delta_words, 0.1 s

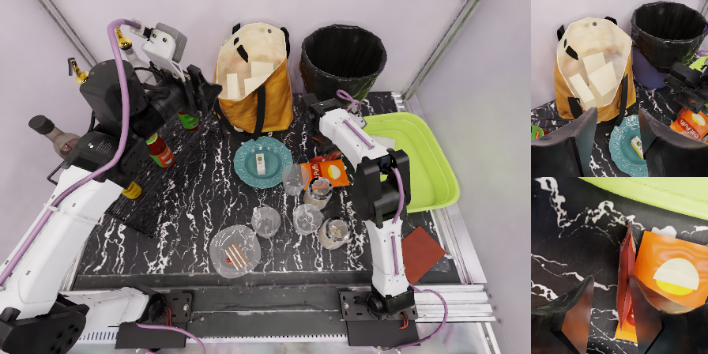R 202 722 454, 54 80 26, 36 6 -93, 36. L -127 374 397, 51 10 85, 86 -1 -52, 45. Camera 780, -2 90 43, 100 2 0

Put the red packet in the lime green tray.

R right 1 up 1 near 12 cw 3 tipleft 1 open 1 L right 0 open 1
